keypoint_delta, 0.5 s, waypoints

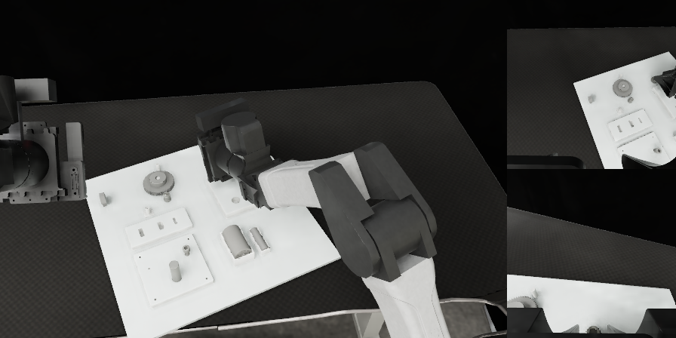R -80 666 666, -48 36 80, 85 0 52, 33. L -283 497 438, -5 68 74, 100 0 6, 74. Camera 711, 0 72 70, 100 0 0

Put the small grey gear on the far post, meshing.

R498514504495504494502504500 L500500500
